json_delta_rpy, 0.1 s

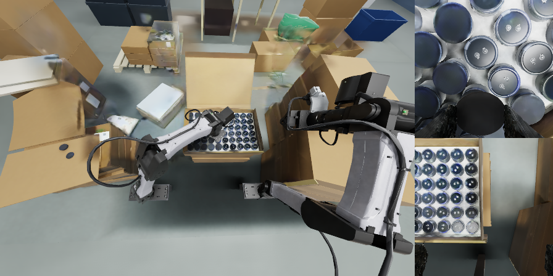R 273 -353 334, 43 3 -90, -1 -100 -4, 94. L 307 -56 113, 17 -11 -98, -65 -76 -2, 39. Camera 57 -1 752, 34 -1 -94, -2 -100 1

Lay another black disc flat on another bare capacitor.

{"left": {"position": {"x": 1.1, "y": -3.2, "z": -6.3}, "rotation": {"roll": -0.2, "pitch": -0.2, "yaw": -0.3}, "grip": 0.37}}
